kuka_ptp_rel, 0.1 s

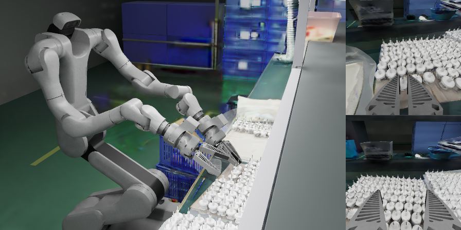R joints -67 1 -1 -102 1 -55 -1, 514 -215 142, 90 1 -44, 1 -100 -1, 119. L joints 46 9 36 -70 -42 46 23, 522 19 46, 75 -19 -63, -25 -97 0, 21. Base. Camera 817 -1480 808, -34 87 -34, 93 37 0

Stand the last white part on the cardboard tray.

L: PTP_REL {A1 1.93, A2 1.16, A3 -1.75, A4 -5.84, A5 -1.70, A6 3.39, A7 2.69}
L: GRIP(22.0)
